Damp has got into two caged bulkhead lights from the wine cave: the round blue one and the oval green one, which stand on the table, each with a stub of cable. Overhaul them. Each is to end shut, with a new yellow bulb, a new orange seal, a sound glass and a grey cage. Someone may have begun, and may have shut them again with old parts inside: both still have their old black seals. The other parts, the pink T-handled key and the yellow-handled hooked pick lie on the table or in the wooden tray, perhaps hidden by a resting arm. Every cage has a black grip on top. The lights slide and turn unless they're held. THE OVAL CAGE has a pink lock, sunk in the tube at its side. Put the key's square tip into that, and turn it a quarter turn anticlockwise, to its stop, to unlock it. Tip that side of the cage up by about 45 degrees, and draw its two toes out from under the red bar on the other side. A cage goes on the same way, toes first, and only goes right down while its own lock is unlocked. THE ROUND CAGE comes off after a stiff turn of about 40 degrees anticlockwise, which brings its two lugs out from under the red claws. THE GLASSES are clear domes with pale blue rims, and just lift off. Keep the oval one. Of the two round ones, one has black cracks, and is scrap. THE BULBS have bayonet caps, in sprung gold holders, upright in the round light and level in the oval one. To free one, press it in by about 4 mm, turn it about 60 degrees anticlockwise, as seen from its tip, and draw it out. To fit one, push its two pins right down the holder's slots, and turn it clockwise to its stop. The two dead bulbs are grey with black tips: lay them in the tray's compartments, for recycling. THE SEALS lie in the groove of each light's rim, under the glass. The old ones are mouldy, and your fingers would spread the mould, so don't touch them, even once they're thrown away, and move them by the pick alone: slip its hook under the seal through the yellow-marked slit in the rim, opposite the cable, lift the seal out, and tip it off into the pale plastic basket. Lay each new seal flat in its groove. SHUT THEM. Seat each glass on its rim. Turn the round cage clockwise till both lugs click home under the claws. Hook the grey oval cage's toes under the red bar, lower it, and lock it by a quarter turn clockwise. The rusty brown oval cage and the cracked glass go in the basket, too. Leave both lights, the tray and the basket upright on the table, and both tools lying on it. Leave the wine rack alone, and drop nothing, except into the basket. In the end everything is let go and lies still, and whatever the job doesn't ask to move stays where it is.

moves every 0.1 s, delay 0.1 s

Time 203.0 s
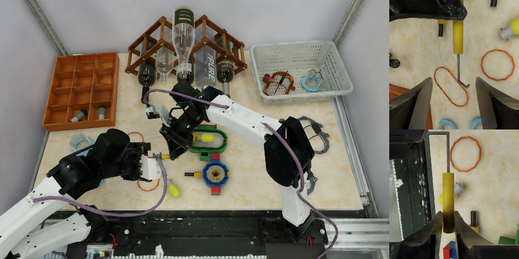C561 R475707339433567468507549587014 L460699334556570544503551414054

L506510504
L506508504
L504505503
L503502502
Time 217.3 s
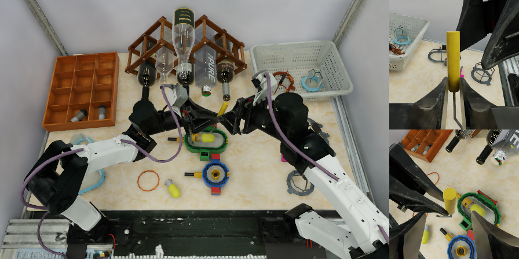C561 R517671357431526567571538559057 L514678357597486519516482403014

R494501509
R494501509
R493501508
R495501507
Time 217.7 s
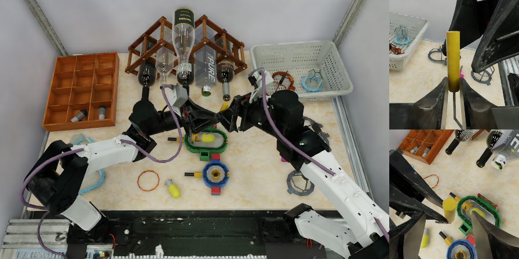C561 R516672359431526567571538559057 L514678356597486519516481403014

R497500504
R499499503
R500499502
hold
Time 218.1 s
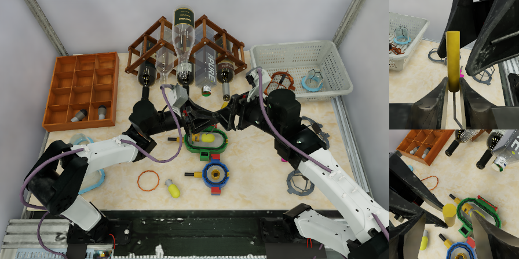C561 R515672360431525567571538559057 L514678356597486519516482403014

hold
hold
hold
hold
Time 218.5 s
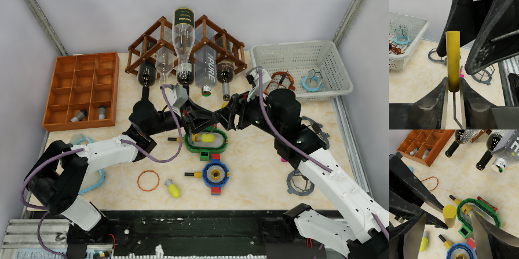C561 R515672360431525568571537559057 L514678356597486519516482403014

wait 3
R500500500500500499460
R500500500500500499460
R500500500500500499460
R500501499500500499481
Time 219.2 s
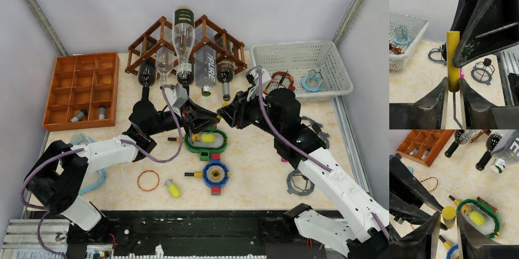C561 R515671361431525568572537559017 L514678356597486519516482403014

R500502499500499499486
R499502498500499499488
R499502498500499499488
R500502498500499499488
R499502498
R500502499
R500502499
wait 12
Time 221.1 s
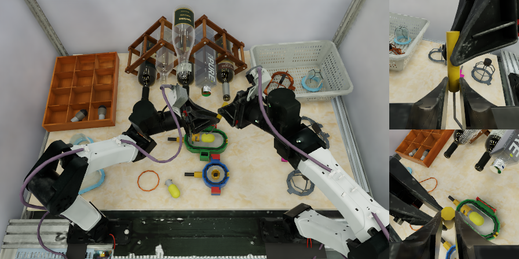C561 R515671361431525568572537559014 L514678356597486519516482403014

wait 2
L500500500500500500514
L500500500500500500514
L500500500500500500513
hold
R499496501500501503490
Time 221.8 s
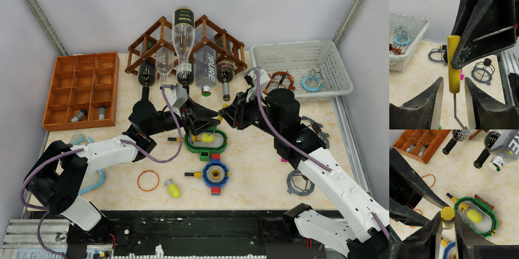C561 R515673360431527568572535559013 L514678356597486519516482403027

R499496501500501503490
R499496501500501503490
R499496501500501503490
R499496501
R499496501 L492502499
R499497501 L483503497
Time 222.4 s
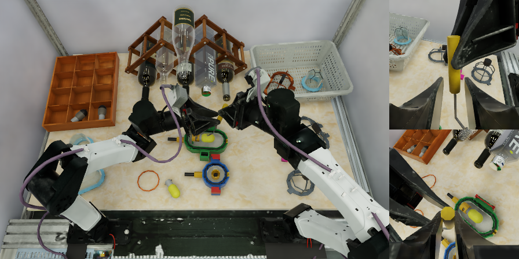C561 R515672361431527568572536559013 L514678356597486519516482403027

R500498501 L472511497501502501500
L465516499503503502500
L468516499504505502500
R505508502500504497490 L475524500505508504500
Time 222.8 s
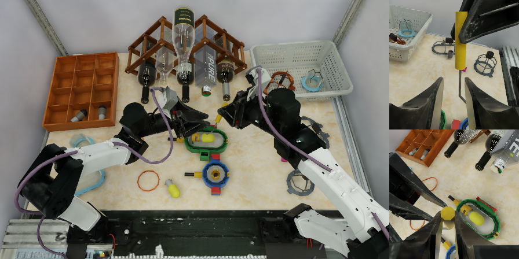C561 R515671361431525568572537559013 L505683357597488521518481403027

R510515503500509495490 L482529502506510505500
R513522505500513493490 L484537505508511507500
R513518504500512494490 L490536504505509507500
R515516507501513493490 L489539505505510508500
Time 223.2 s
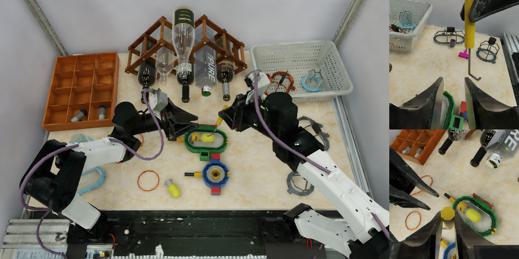C561 R516676361435528571576535555013 L498690360599492515514485402027

R518516509502515492490 L488538505507510508500
R520520509501516491490 L485545509507511509500
R517517507501513493490 L489536509506508507500
R518516508502514492490 L489535508506510507500
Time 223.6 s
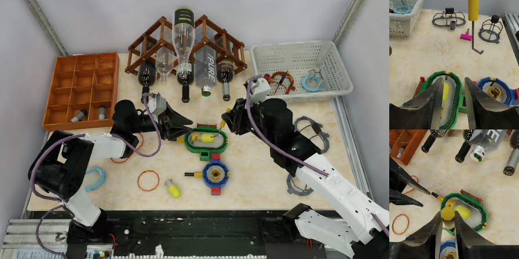C561 R519681362445532578583531546013 L493701362600499508508489401027

R519516508502515492490 L489534509507510507500
R520519508502517491490 L485541513507511509500
R517515507502514492490 L488537510504509507500
R520517508502516491490 L488539507503510508500
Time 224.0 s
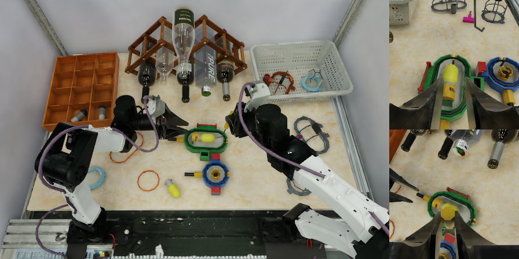C561 R522686363457535583590525536013 L489709366600505502503496400027

R522520509502518490490 L487542506503511508500
R522521509501517491490 L487539506503510507500
R525528510501520489490 L490531502501508505500
R528531511500523488490 L495522493498507502500
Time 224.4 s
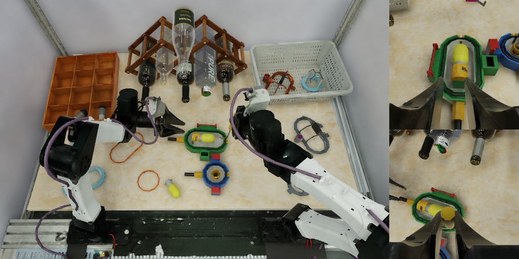C561 R526691364470536588595518525013 L486718370599512498497501400027

R529535511501525486490 L499512491498506500500
R530535511500526486490 L501507494498505499500
R526525509501522489490 L501505495498504499500
R522520507502518492490 L501505496497504499500
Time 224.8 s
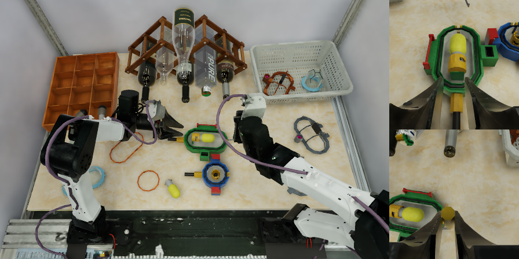C561 R531701367491539592600506508013 L485721369599514496495502400027

R517517505502513495490 L501504496497504499500
R513519503502511496490 L501502498498503499500
R511517502501508496490
R508514501500506496490
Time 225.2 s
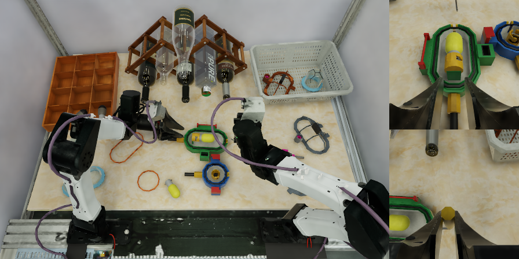C561 R534706368502538593600502497013 L485722368599514492492499400027

R507512501500505497490
R505512500500504497490
R505515499499504497490
R505516499499504497490
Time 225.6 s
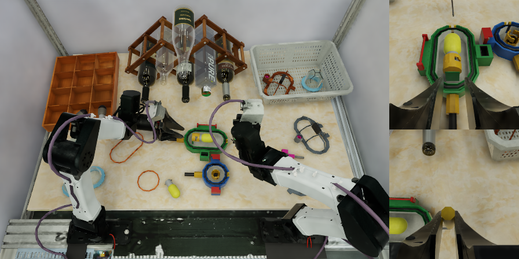C561 R534708369503536593600502496013 L485722368599513491491499400027

R505515499499504497490
R506513499499503497490
R506510499499503497490
R507507499499503497490
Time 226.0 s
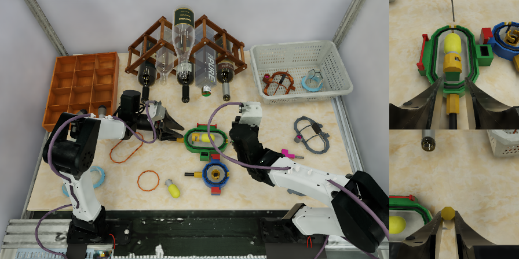C561 R534711368504537593600502495013 L485722368599513491491499400027

R507507499499503496490
R507507498499503496490
R508508498498503496490
R507507498498503496490
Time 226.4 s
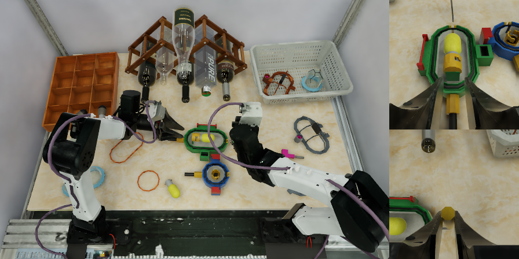C561 R534711369504536593600503495013 L485722368599513491491499400027

R505505498499502497490
R504504498499501498490
R502503498
R501502499
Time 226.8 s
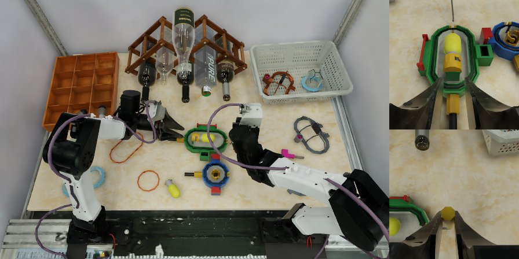C561 R535712368507536593600501492013 L485722368599513491491499400027

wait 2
R498503500499501499490
R496505500
R496505501
R495504502501502501490
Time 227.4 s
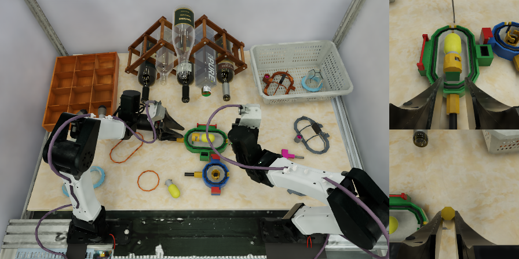C561 R535714368508537592600498492013 L485722368599513491491499400027

R494501503502503502490
R494500503502503502490
R493499504503503503490
R492498505503503504490
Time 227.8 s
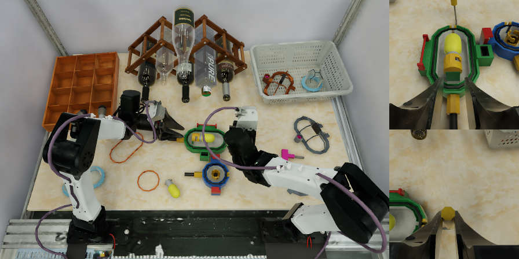C561 R534717367510538592600496491013 L485722368599513491491499400027

R492499505503503504490
R493498505502502503490
R494498504
R494499503
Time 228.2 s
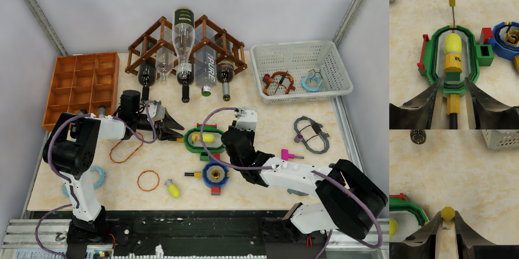C561 R534717368513536593599498487013 L485722368599513491491500400027

R494499503
R494499503
R495499502
R496499501
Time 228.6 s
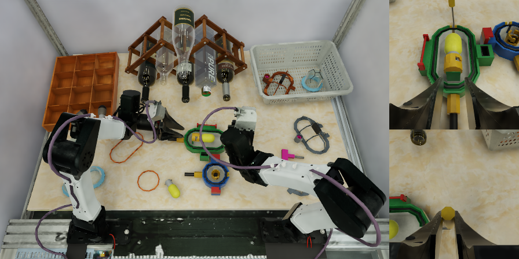C561 R533717369513536593599498487013 L485722368599513491491500400027

R497499500
R497498500
R497499500
R497499500
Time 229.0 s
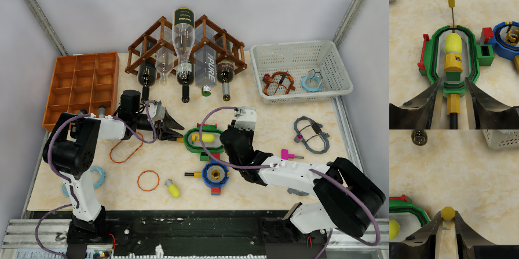C561 R533717369513536593599499487013 L485722368599513492491500400027

R498498501
R499498501
hold
hold
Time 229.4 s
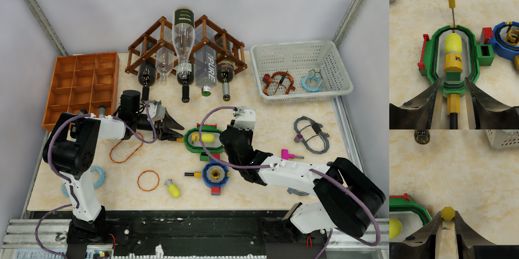C561 R532717369511536592599499488014 L485722368599513492491500400027

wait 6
R501497500501499500490
R501494500
R501495500
R500494500
R500495500
R500495500
R501495500
R501495500
R501495500
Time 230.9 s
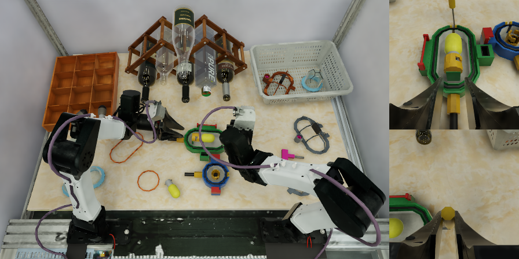C561 R532716369511536593599500489014 L485722368599513492492500400027

R500497499
hold
hold
hold
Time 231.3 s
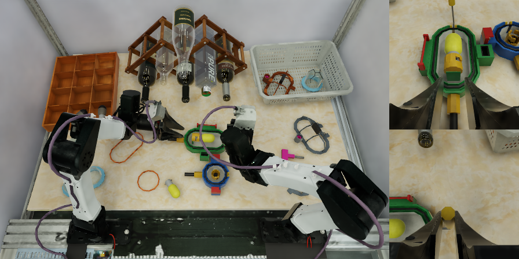C561 R532715369510535593599500489014 L485722368599513492492500400027

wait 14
R499501500501500499490
R498501500
R496501501
R495500501501499499490
R495500501
R496499502
R497499502
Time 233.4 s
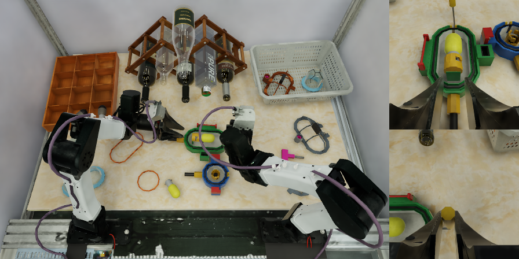C561 R532715368510536593600499490014 L485722368599513492492500400027

R497499502
R497499502
R497499502
R498498502
R498498501
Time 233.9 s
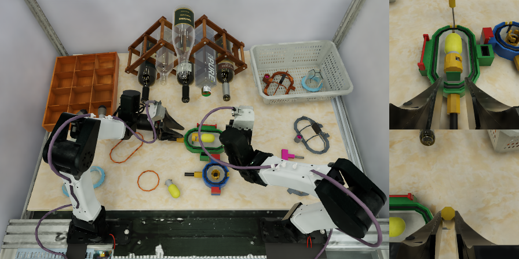C561 R531716369509536593600499491014 L485722368599513492492500400027

R500497501
R500498501
hold
hold
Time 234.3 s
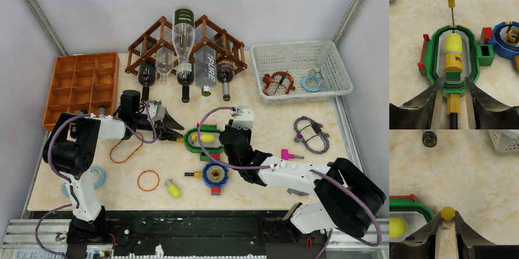C561 R531715369509535593600499491014 L485722368599513492492500400027

hold
R497500500
R494500501
R490500501
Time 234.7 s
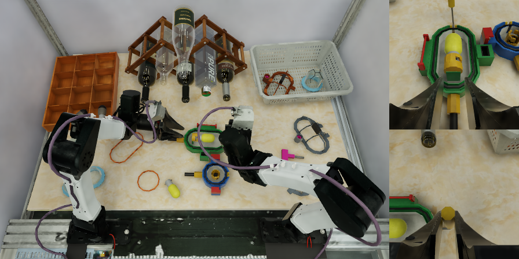C561 R531715369510535593600498490014 L485722368599513492492500400027

R488497502
R489496502
R488496501500499503490
R486497501499498503490
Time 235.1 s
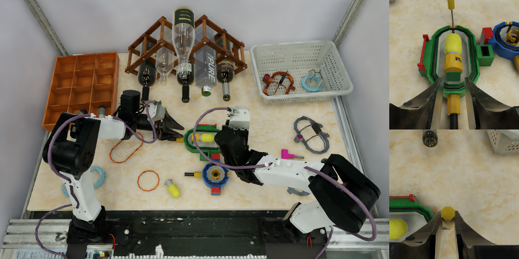C561 R529716369512534593599496489014 L485722368599513492492500400027

R486498501499498504490
R487498500499498504490
R490499500499498504490
R493500499499498504490
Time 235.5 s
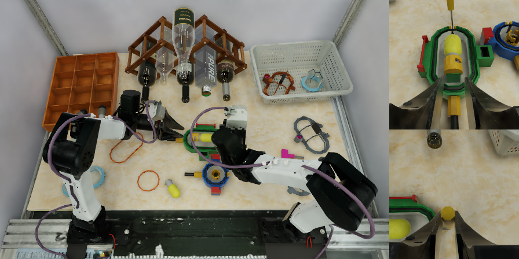C561 R527715369511534593599496490014 L485722368599513492492500400027

R494500500499499503490
R494500500499499503490
R495500500499498503490
R496501499
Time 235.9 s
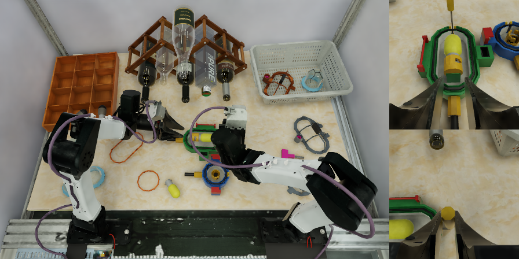C561 R526714370511534594599498490014 L485722368599513492492500400027

R498502499
R500502499
hold
hold
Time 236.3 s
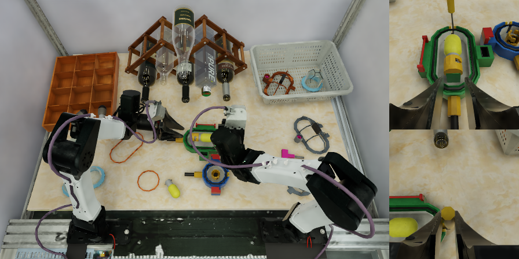C561 R525715369508534593600499491014 L485722368599513492492500400027

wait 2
R502497500500500502490
R503493501500499504490
R505488501501499507490
R507482501501499510490
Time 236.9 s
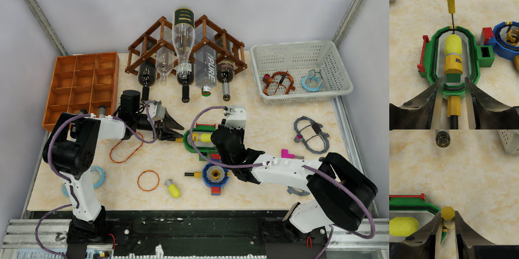C561 R525714369507535593600500493014 L485722368599513492492500400027

R505478500501500509490
R503477499500500506490
R498476499
R496473501
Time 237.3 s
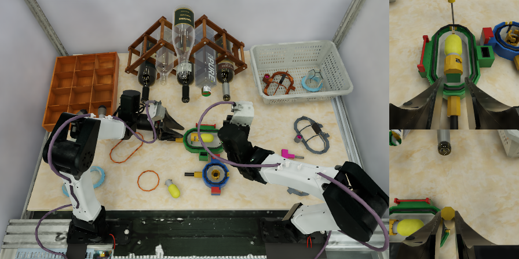C561 R526709369503535594599508494014 L485722368599513492492500400027

R492468502
R491467501
R488465501
R486465500
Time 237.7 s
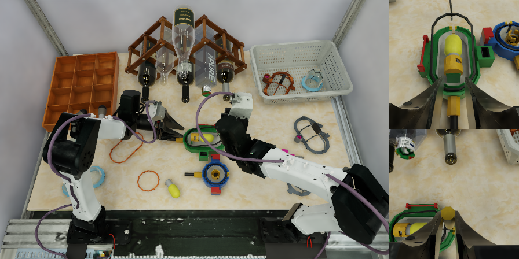C561 R523700370502535593599510494014 L485722368599513492492500400027

R484467500501503499490
R482469501500504498490
R484470501500505497490
R488468501499505496490
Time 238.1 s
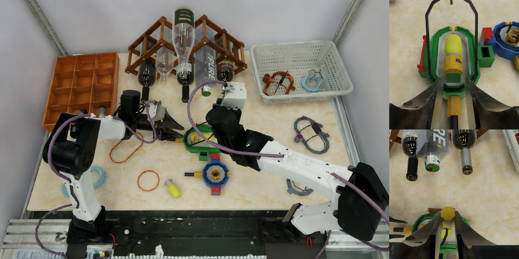C561 R515688371499534594599513496014 L485722368599513492492500400027

R494464500500505496490
R497460501500505496490
R498460500500505496490
R498461500499505495490
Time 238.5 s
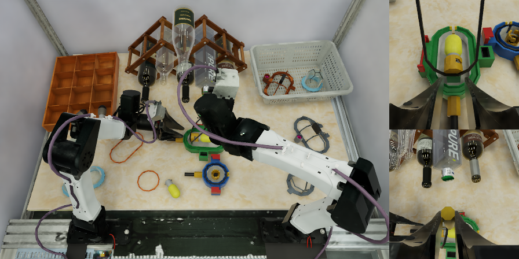C561 R510675371499534594599514496014 L485722368599513492492500400027

R498463500499504495490
R498465499499504494490
R502479499499504494490
R505493499499504494490
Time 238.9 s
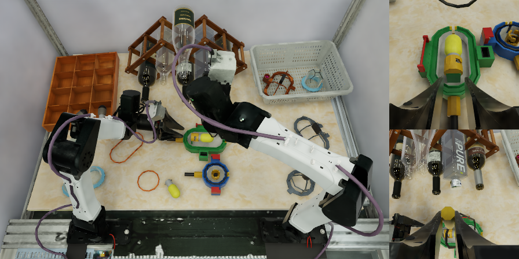C561 R507661372499534594599514496014 L485722368599513492492500400027

R507504499499504494490
R506506500500504495490
R504503502501504496490
R504502502501504497490
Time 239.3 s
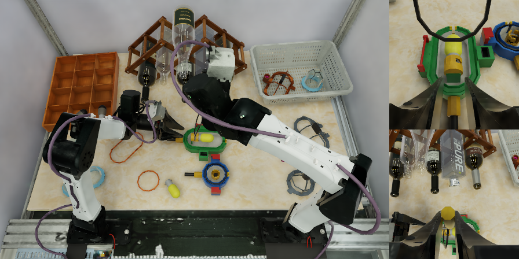C561 R507660371500535594599512495014 L485722368599513492492500400027

R503502502501503498490
R502501501
hold
hold
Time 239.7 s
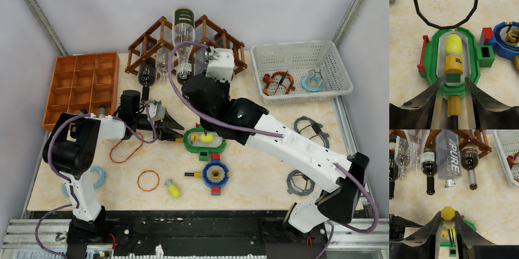C561 R508661372504535594599509493014 L485722368599513492492500400027

hold
hold
hold
hold
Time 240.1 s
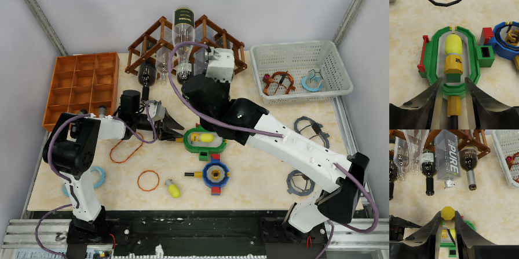C561 R508660372504535594599509492014 L485722368599513492492500400027

hold
hold
hold
hold
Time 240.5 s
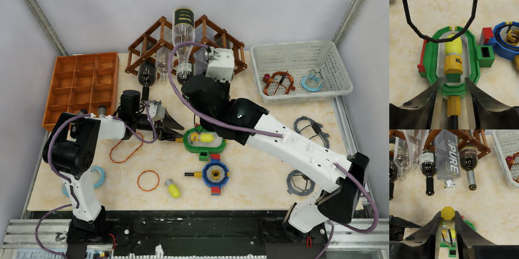C561 R508660372504535594599509492014 L485722368599513492492500400027

hold
hold
hold
hold
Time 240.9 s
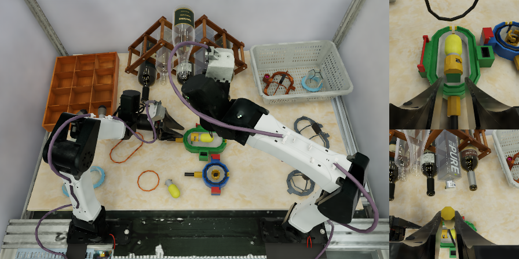C561 R508660372504534594599510492014 L485722368599513492492500400027

hold
hold
hold
hold
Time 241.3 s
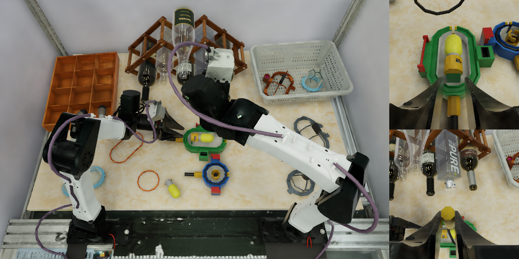C561 R508661372504534594599509492014 L485722368599513492492500400027

hold
hold
hold
hold
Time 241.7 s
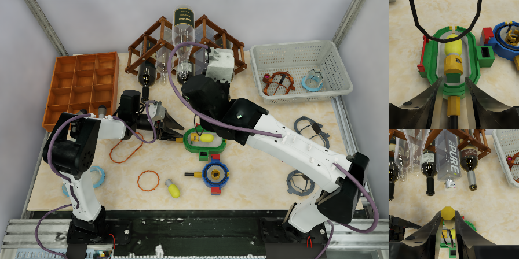C561 R508661372504534594599509492014 L485722368599513492492500400027

hold
hold
hold
hold
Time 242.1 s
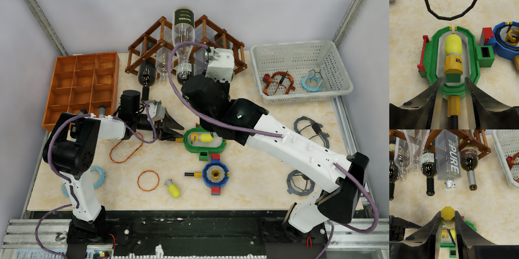C561 R508661372504534594599509492014 L485722368599513492492500400027

hold
hold
hold
hold
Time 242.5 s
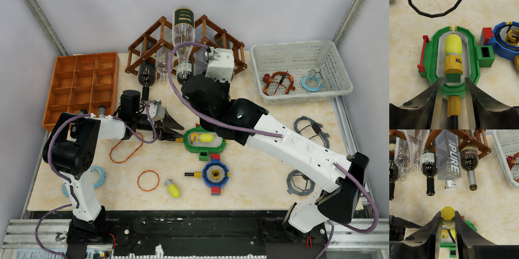C561 R508661372504534594599509492014 L485722368599513492492500400027

hold
hold
hold
hold
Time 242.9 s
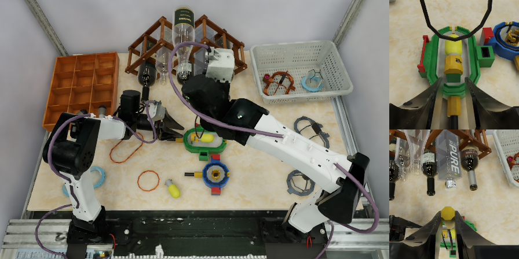C561 R508660372504534594599510493014 L485722368599513492492500400027

hold
hold
hold
hold
